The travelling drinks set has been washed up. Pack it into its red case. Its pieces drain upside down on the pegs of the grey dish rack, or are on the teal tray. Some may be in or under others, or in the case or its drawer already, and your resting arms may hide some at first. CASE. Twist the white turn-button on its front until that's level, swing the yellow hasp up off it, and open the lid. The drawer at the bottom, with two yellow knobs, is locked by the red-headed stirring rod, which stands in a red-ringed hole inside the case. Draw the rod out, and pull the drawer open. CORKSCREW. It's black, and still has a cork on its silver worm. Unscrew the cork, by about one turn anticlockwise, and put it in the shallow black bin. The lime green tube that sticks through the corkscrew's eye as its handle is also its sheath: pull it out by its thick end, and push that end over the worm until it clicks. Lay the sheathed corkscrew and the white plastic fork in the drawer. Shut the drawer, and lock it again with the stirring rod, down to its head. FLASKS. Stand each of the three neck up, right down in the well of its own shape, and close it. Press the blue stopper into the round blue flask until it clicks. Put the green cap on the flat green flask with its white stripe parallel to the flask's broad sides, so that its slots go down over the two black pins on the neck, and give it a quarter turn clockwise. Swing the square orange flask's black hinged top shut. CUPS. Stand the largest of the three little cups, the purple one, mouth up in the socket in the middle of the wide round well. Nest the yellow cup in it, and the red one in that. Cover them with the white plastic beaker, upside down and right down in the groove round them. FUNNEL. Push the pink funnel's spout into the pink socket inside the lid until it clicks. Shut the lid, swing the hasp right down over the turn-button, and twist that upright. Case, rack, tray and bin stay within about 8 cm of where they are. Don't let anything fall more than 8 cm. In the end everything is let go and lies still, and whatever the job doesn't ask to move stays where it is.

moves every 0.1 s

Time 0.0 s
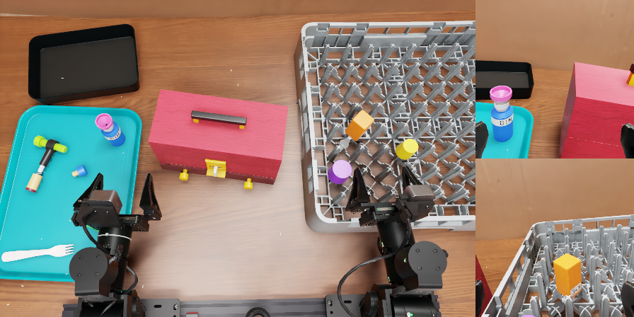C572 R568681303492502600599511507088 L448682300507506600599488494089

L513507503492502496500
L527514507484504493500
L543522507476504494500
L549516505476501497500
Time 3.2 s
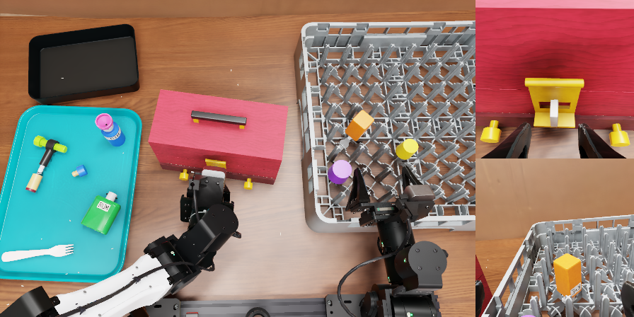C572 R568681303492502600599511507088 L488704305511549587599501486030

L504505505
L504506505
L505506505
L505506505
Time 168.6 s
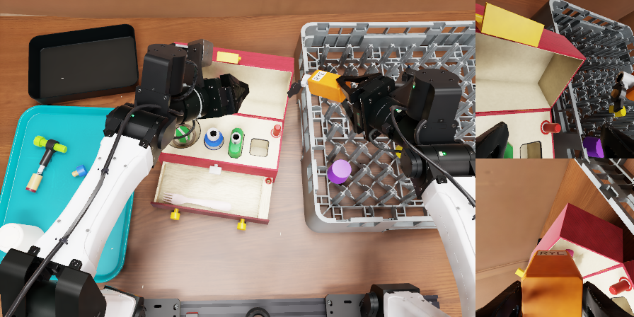C572 R546663335447543574527590467037 L500669338568552551569431479061

R448463434519458538500 L515458449474515439500
R449475429514452533500 L508455433472525442500
R460487431509454523500 L501453419474532453500
R470494435505459514500 L498457409475537464500
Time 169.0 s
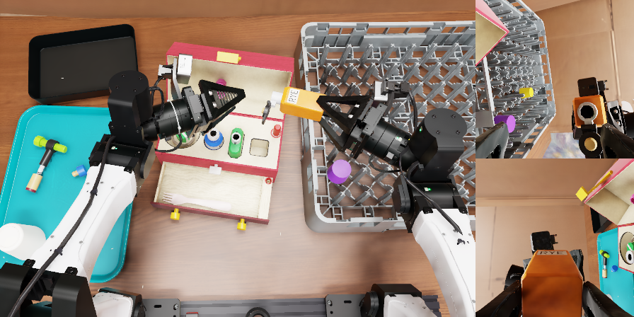C572 R533654321414506552504600497037 L501658325594512532517403486061

R483497453501472507500 L511473427480531478500
R491498469499483503500 L524489450482524489500
R496499481499491502500 L520498472486514496500
R498498486500494501500 L511498483492508498500
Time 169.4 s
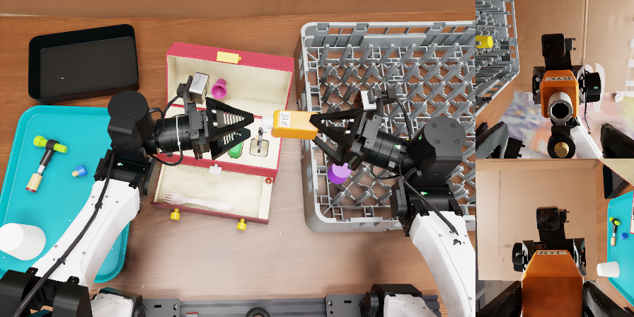C572 R529654314407502537500600497037 L506654313599501512502400499061

R499498489501496501500 L502497489496504499500
R499498490501497500500 L500496491499503499500
R500498492 L500496491500503500500
R500496494 L500496491500503500500
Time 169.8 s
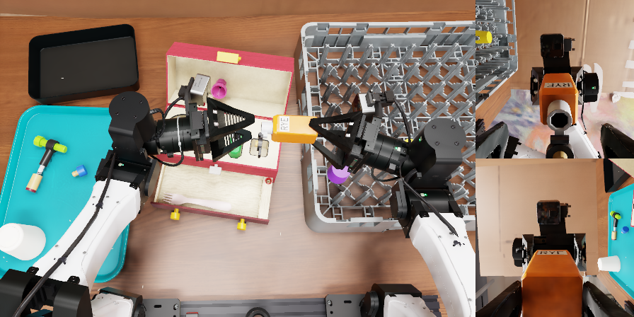C572 R529654312406502535500600495037 L506654313599501511501400502061

R500496496 L500496492501503500500
R500498498 L500495493502502499500
L500495495
L500496497
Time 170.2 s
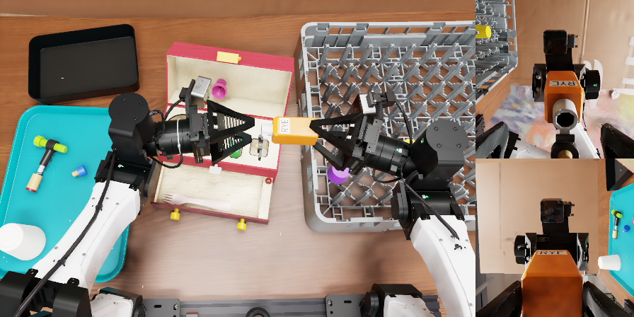C572 R529653311406501534500600497037 L506654311600501509501400502061

L500496498
L500497499
hold
hold
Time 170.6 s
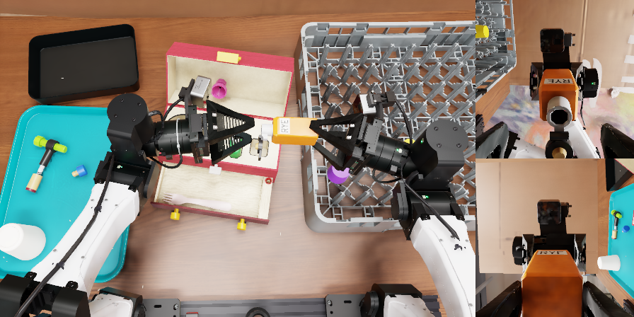C572 R529653311406501534500600497037 L506653311600501509501400501061

hold
hold
L502498500501501501500
L503496500501503501500
L504492501503504501500
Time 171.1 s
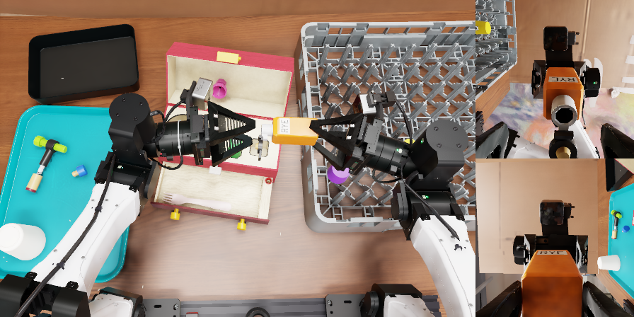C572 R529653311406501534500600497037 L507654310600502507501400504061

L505487502506504500500
L506485504507504500500
L507489504505504500500
L508492504504504501500
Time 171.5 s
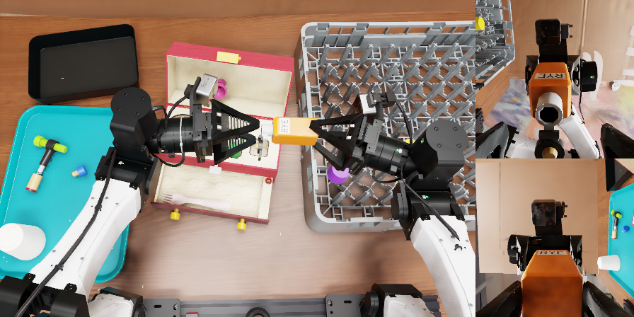C572 R529653311406501534500600497037 L508651309600502503501400501061

L508495505502504501500
L508495507503502500500
L509495508503500500500
L508496509
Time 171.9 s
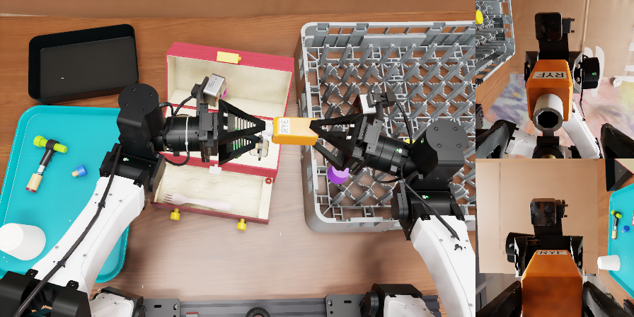C572 R529653311406501534500600497037 L511651308600502500502400501061

L509495511503498500500
L509495512503497500500
L509495512503497500500
L509495512502497500500
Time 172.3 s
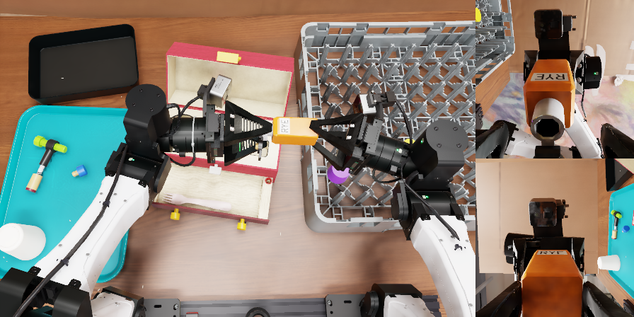C572 R529653311406501534500600497037 L513652308600502499502400501061

L509494513502497500500
L508494512501497499500
L509494512501497499500
L510496512
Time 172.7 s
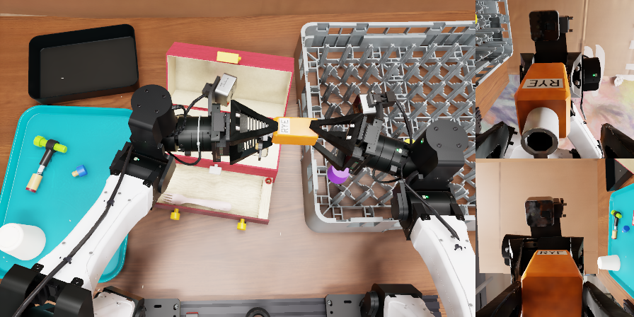C572 R529653311406501534500600497037 L515651308600502499502400500061

L509498512
L508499511499497500500
L507500511
L507502510499498501500
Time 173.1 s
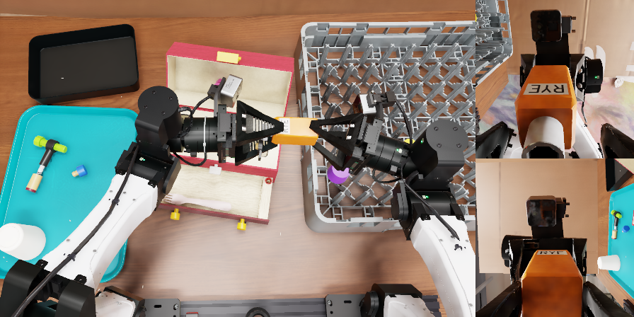C572 R529653311406501534500600497037 L517652308600502500502400501061

L506505510498498501500
L505504510498497501500
L504503510499497501500
L503502510
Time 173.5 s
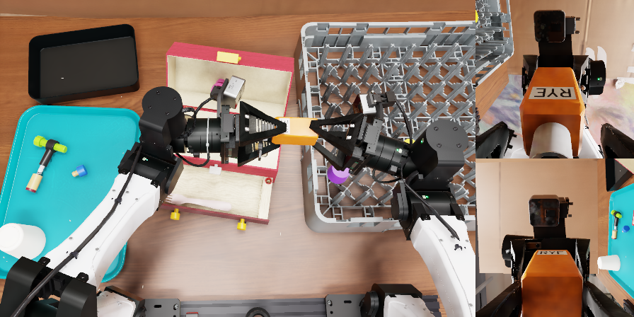C572 R529653311406501534500600497037 L518652308600502500502400502061

L502502509
L502502509
L502502509
L502501508
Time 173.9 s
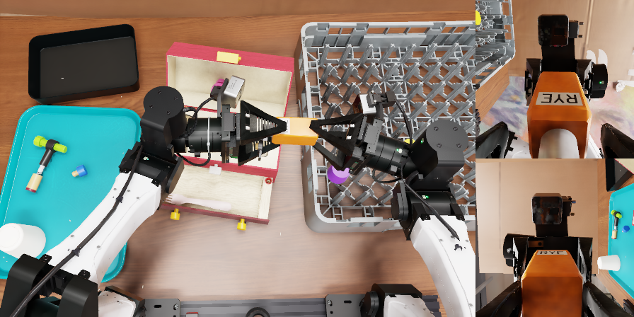C572 R529653311406501534500600497037 L519654309600503501503400503061

L501498506
L501496503
L500497501
hold
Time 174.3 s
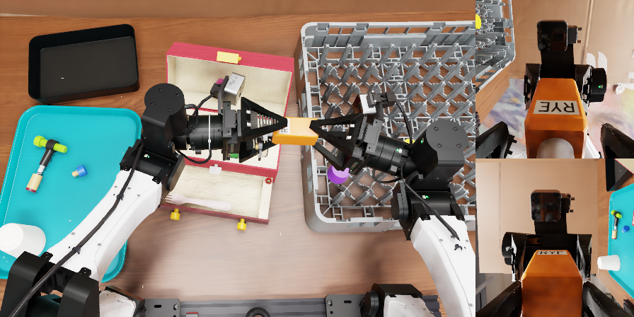C572 R529653311406501534500600497037 L519653310600503502503400503061

hold
L500500500501501500470
L500500500500501500470
L500500500500500500485
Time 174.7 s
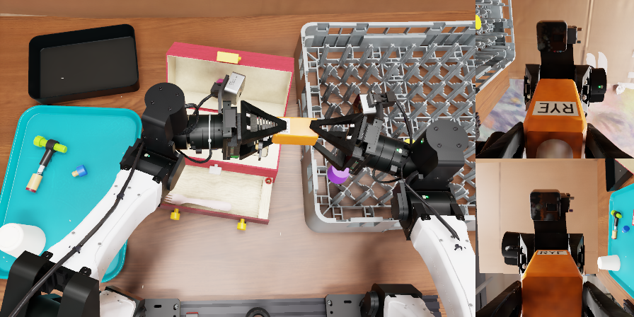C572 R529653311406501534500600497037 L519653310600503502503400502037

L500500500500500500495
L500500500500500500495
L500500500500500500495
L500500500500500500505
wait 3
R500500500500500500524
R500500500500500500524
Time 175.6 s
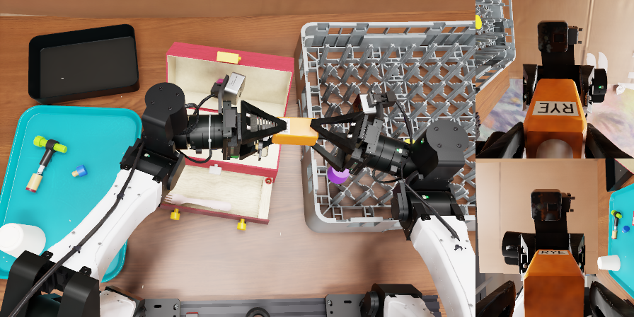C572 R529653311406501534500600497053 L519653310600503502503400503037

R500500500500500500513
hold
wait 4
R512500497501500500500 L485496503503495502500
R524500494502500500500 L471494507505490504500
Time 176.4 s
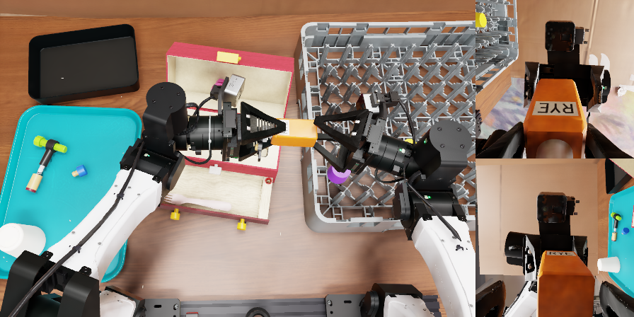C572 R532653311407501536500600497060 L518655311600506503505400506037

R529496491504499499500 L477503514508482516500
R527493486505496499500 L489514520510477527500
R514502506509503491508 L500530526514481539500
R503510527513510484508 L502541532517486547500
